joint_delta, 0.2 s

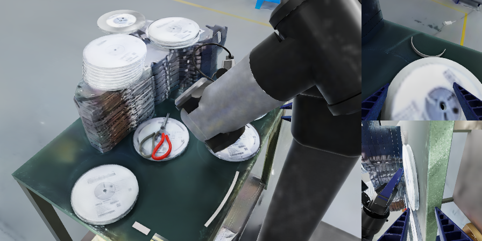R joints 27 -32 55 -57 -41 -74 -13, 82 -244 11, 95 14 -28, -28 -4 -96, 41. L joints -47 7 -81 -65 45 12 82, 260 -241 23, 14 -82 -56, -93 -30 19, 101. Camera -21 601 733, 37 -61 -70, -86 -51 -1

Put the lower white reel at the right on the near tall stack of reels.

R500500500500500500500501 L581496550449403552497499
